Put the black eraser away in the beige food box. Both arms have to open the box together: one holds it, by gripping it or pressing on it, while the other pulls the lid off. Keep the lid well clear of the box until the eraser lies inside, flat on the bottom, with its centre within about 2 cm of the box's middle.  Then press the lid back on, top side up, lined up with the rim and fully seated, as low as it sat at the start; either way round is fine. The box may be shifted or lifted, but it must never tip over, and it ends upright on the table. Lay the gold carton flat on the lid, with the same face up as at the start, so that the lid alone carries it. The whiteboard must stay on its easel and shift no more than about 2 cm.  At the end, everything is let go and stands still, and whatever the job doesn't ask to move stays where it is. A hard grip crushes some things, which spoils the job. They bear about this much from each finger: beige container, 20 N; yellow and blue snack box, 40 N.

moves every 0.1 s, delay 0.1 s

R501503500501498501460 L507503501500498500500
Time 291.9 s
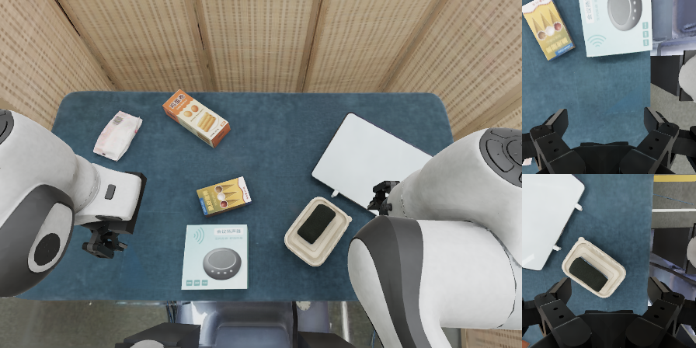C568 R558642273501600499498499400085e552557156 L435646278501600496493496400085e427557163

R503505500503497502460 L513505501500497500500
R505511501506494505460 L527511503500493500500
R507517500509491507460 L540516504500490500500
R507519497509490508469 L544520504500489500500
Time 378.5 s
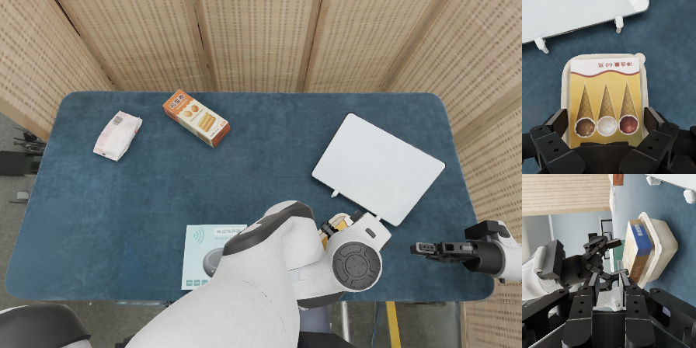C568 R597678269402510514509599492024e628615160 L557692274524595521566500425085e466561220

L498499499
hold
hold
hold
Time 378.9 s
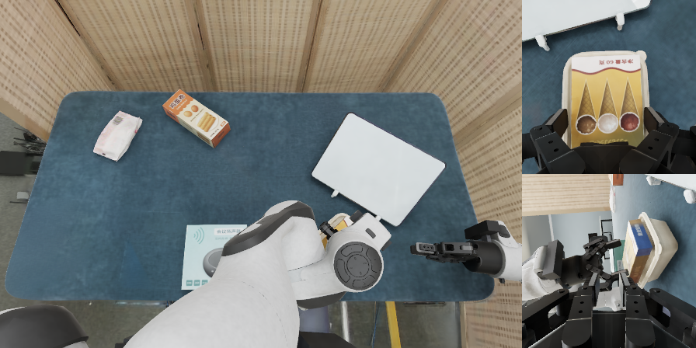C568 R597678269402510514509599492024e628615160 L556692273523595521566501425085e466561220

hold
hold
hold
hold
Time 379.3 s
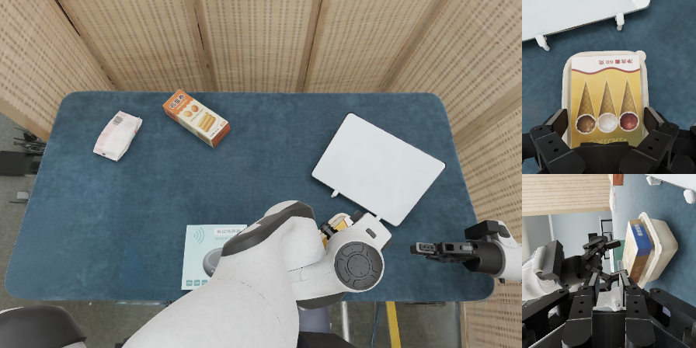C568 R597678269402510514509599492024e628615160 L556692274523595521566501425085e465561220

hold
hold
hold
L501497500
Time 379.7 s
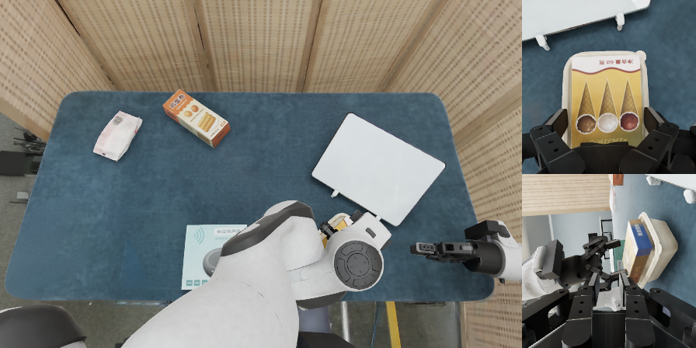C568 R597678269402510514509599492024e628615160 L556692274523595521566501425085e465561220

L501494500
L499483500
L498472500
L490458501
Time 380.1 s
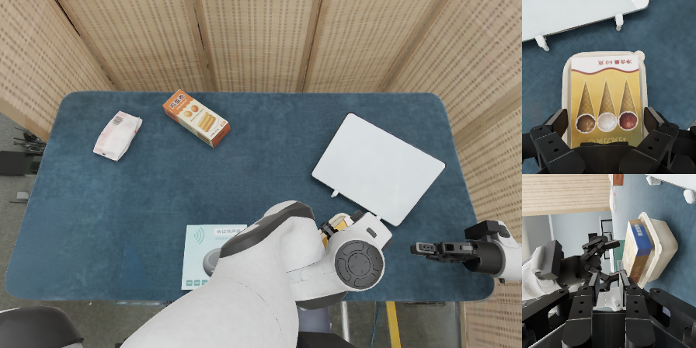C568 R597678269402510514509599492024e628615160 L556690273523595520566500425085e463560219

L482447501
L471440500
L463436498
L469454497
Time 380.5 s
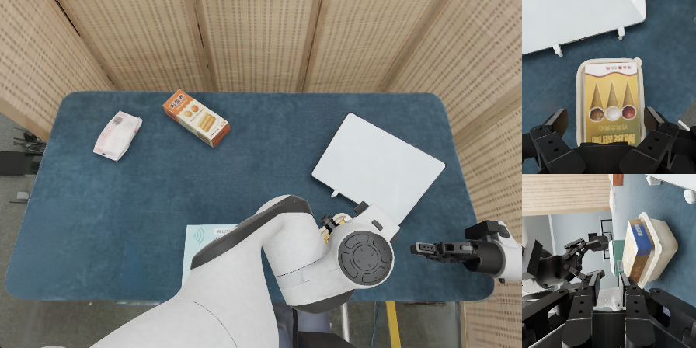C568 R597678269402510514509599492024e628615160 L552674275522595520566500425085e454555213

L478472496
L488490496
L496502496
L499505498
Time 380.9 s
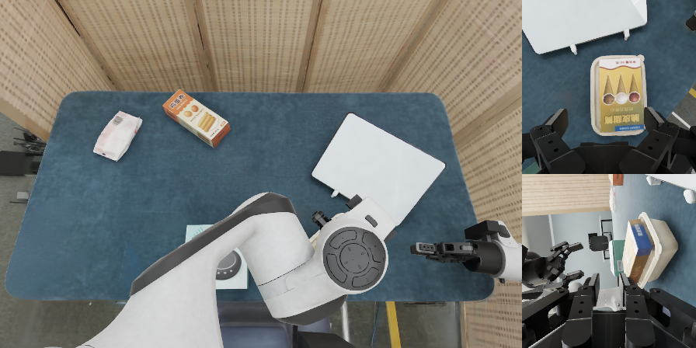C568 R597678269402510514509599492024e628615160 L546666274523595521566501425085e446551208

L501504500
L502502502
L503501502
L503501502
L503501502
L503501502
L503501502
L502502502
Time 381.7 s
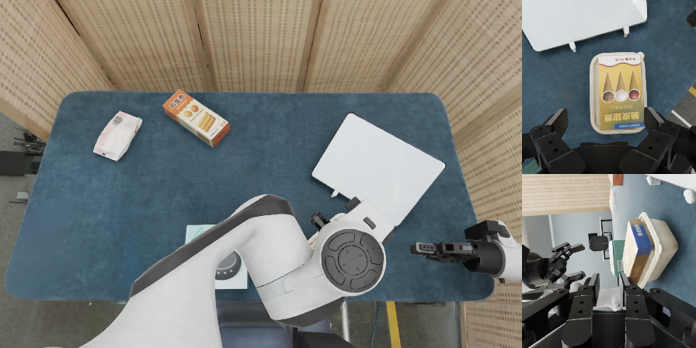C568 R597678269402510514509599492024e628615160 L546667273523595521566501425085e446551208

L502502501
L501501501
hold
hold
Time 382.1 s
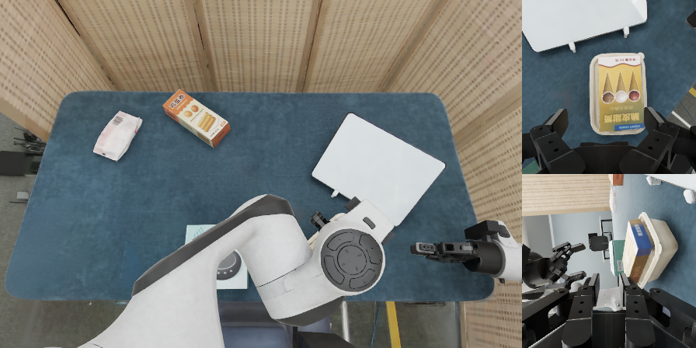C568 R597678269402510514509599492024e628615160 L546667273523595521566501425085e446551208

hold
hold
hold
hold
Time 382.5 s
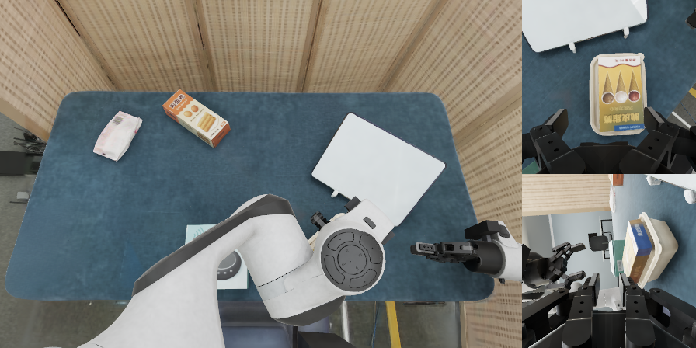C568 R597678269402510514509599492024e628615160 L546667274523595521566501425085e446551208

hold
hold
hold
hold
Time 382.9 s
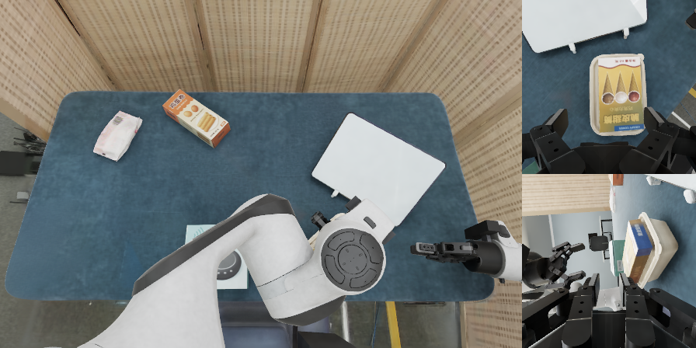C568 R597678269402510514509599492024e628615160 L546667274523595521566501425085e446551208

hold
hold
hold
hold
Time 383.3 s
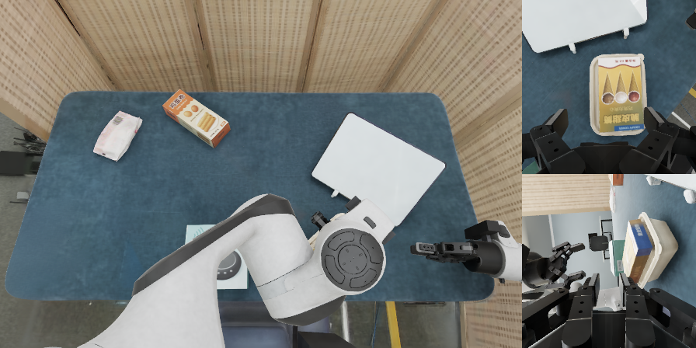C568 R597678269402510514509599492024e628615160 L546667274523595521566501425085e446551208

done
